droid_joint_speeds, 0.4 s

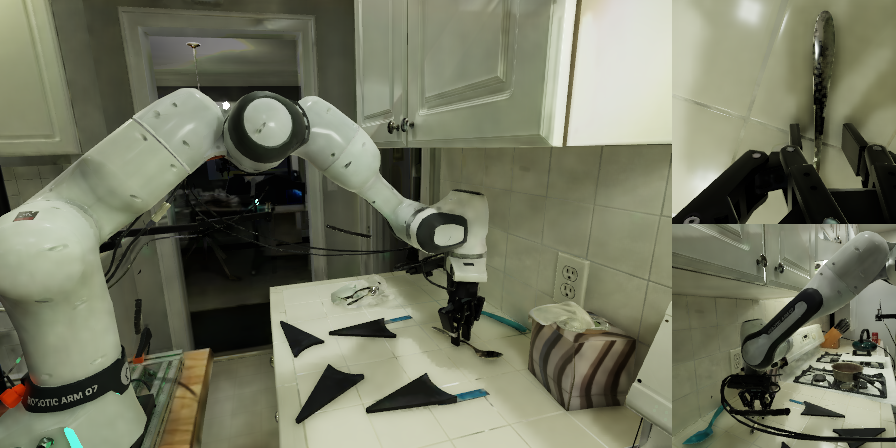R joints 18 52 -14 -82 13 132 73, 715 91 14, 0 -1 -100, 94 33 -1, 36. Camera 282 -526 462, 22 95 -23, 97 -24 -4

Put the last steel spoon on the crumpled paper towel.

[0.00, 0.01, 0.00, 0.01, 0.00, 0.00, 0.00, 1.00]
